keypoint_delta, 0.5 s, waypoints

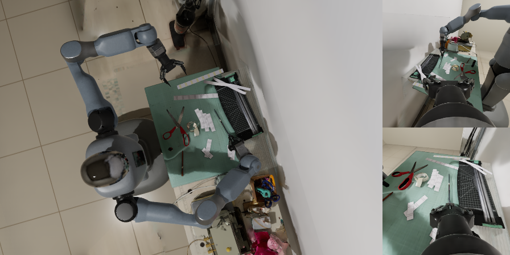R 184 1968 2, -28 83 48, 87 0 50, 4. L -95 1793 288, 48 58 -66, -81 0 -59, 100. Camera 1987, -2 100 2, 100 2 0

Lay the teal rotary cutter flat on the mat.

R503498500487500491514500507 L500500500498500497504500505
